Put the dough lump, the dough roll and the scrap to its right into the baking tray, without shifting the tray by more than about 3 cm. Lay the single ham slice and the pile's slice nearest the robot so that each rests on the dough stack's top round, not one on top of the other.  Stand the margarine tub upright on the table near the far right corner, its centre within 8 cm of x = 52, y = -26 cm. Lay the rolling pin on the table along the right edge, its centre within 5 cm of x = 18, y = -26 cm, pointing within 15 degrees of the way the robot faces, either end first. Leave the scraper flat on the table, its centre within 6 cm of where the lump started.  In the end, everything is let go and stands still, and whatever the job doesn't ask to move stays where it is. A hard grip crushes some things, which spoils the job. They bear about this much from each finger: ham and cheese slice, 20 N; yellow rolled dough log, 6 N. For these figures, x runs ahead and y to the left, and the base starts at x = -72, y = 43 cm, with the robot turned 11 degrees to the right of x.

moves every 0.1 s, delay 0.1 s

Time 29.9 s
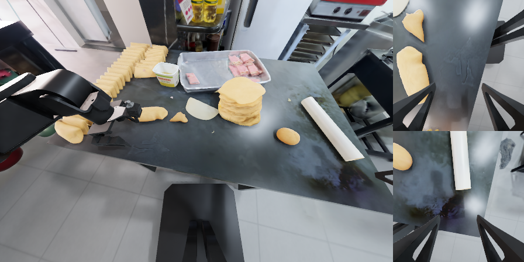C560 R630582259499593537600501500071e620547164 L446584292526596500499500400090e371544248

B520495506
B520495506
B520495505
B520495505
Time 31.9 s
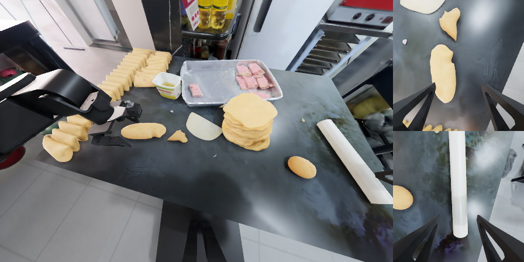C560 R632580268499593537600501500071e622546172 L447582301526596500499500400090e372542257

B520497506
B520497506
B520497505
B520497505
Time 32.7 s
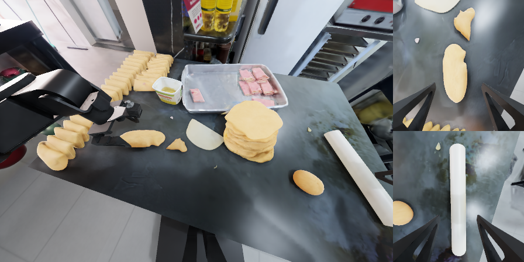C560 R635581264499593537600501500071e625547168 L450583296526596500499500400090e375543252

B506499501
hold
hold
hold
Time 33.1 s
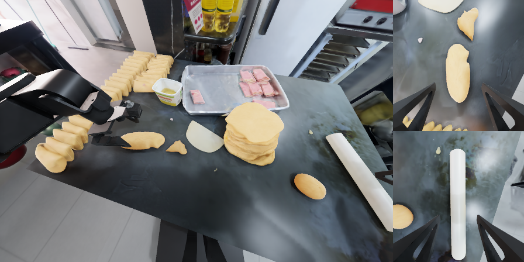C560 R631578260500593537600501499071e620544164 L446580293526596500498500400090e371541250

R499508502 L501508501
R498516505 L503516501500499500500
R497526506e509486504 L503526500
R497530508500500500500e511485507 L505533498e502501504
R498531500495498499500 L505531498e501496506
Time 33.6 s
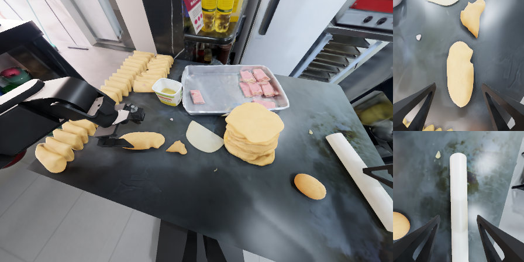C560 R630585263501592540600500499071e621543165 L448588294528596502499502400090e372542250

R499527499497499501500 L497524498498499503500
R502520499 L496516502
R502516499 L499515499
R501509501500501500460 L498512497498500500481e499497501
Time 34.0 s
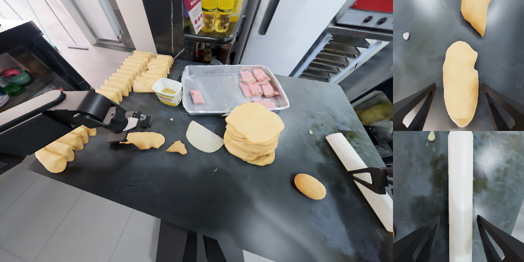C560 R630594263500593538600500500071e623541167 L447594295526597502499503400090e372542251

R501505500499501500460 L499508497498500500481e499495502
R501502500500500500472 L497503500500500502492
R500502500500500500488 L497500502
R501502500500501500487 L497500501
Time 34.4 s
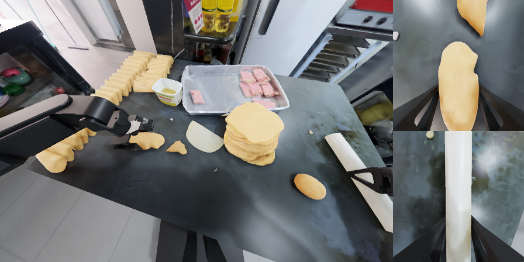C560 R629594263500593538600500500042e623542167 L449596293527596500498500400070e372542252

R501502500500500500487 L497500501
L497500501500499501495
R501502500 L498500501500499500495
R501502499
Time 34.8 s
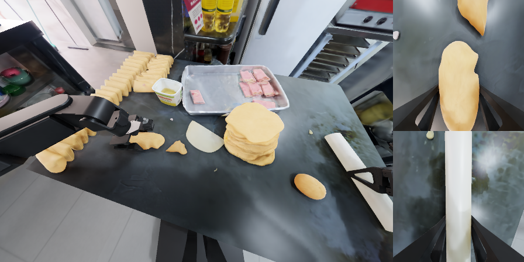C560 R629594263500593538600500500042e623542167 L449596293527596500498501400067e372542252

R501502499 L498500500
R501502499
R501502499
hold
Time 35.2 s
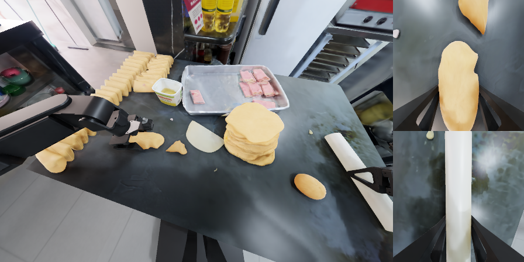C560 R629594263500593538600500500042e623542167 L448596294526596500499501400067e372542252

hold
R501496499 L500494500
R501490499 L500489500
R501479499 L501478500
R499470501 L502470500
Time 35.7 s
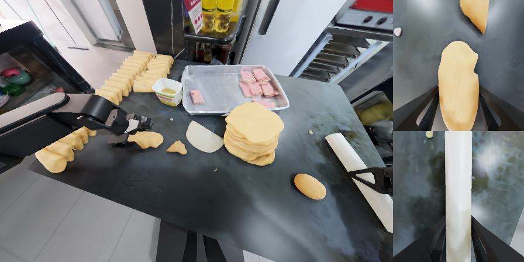C560 R630593263499593537600501499042e623541167 L447595294526597500500500400067e372540252

R498468502e506477499 L504470499e496475505
R496471503501497499490e508473500 L504473499e497475506
R496482501499497498490 L502483496
R496490502 L503494497
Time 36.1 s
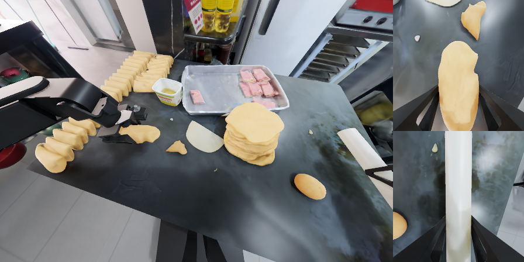C560 R631584263499593537600501498042e624536166 L447585295526597501500501400067e370533253

R495495501 L504498496
R496495501 L504498497
R496495500 L504498496
R496495500 L504498496
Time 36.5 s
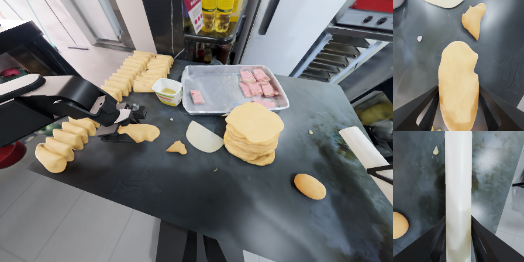C560 R631583263500593537600501498042e625536166 L447584295526597501500501400067e370532253

R497497500 L503498497
R499498501 L502499499
hold
hold
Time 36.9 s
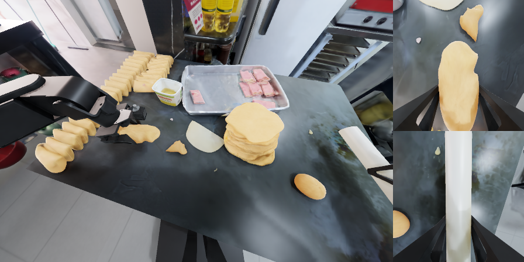C560 R630582263500593537600500500042e625535166 L448584294526596501499501400067e370532253

hold
hold
R503501501500501500490 L508495507500499500500
R507502503500502500490 L516490514500497500500
R514505506500504500490 L531483528501495499500
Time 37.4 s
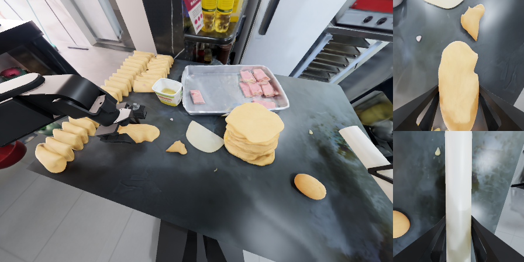C560 R630582263500593537600500500042e625535167 L448583295525597501502500400067e371532255

R520507509500505501490e510492511 L541480535501493499500e524499549
R526511510499507501490e511492513 L547477542501490498500e530492556
R529513509498509500490 L544475544501489500500
R527515507499509501490 L546479544501488500500
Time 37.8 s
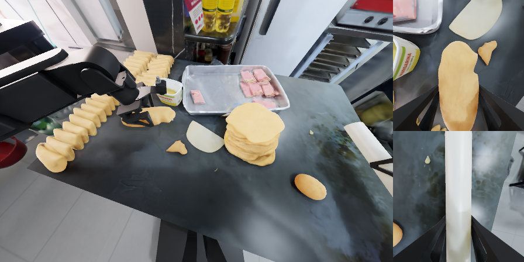C560 R637583267503592538600500493042e628533171 L463574308525597505516501401067e380532272

R525513508499507501490 L549480544500486499500
R522511509500506500490 L549486546500485499500e545484548
R518511508500505500490 L549491548501484500500e547478545
R514513504500504500490 L545500549501483502500
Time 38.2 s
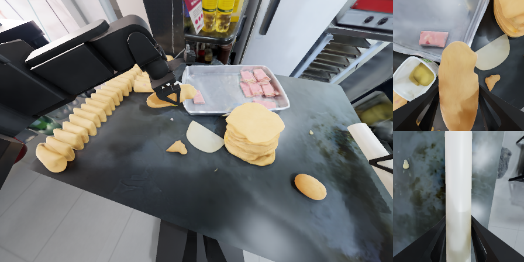C560 R644588270505593537599501485042e631532175 L482567325525596509537499407067e397530291

R512513504500503500490 L548507548501483500500
R509512503 L547518545499484500500
R508510503500502499490 L546523546500484501500e557492527
R507509502 L544527546500484501500e559490524
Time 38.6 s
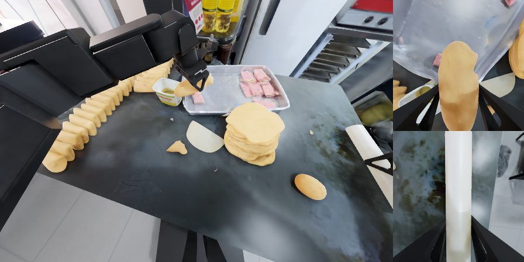C560 R647593271506593537598501482042e632533177 L504572345522596516560500420067e421528305

R505508502 L540526545500485502500
R505505502 L541528545499486501500
R505503502 L541532543499487501500
R504502502 L533533537499488501500
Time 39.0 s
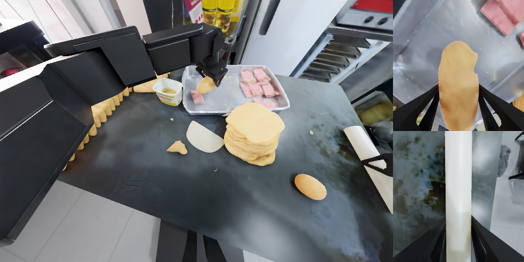C560 R648594271506593537598501482042e633533178 L519579360519596520572500430067e441527311

R504502502 L525534529498490502500
R504502501 L513533521498492502500e540506499
R504502501 L508530514499494502500
R503502500 L502525507499497502500
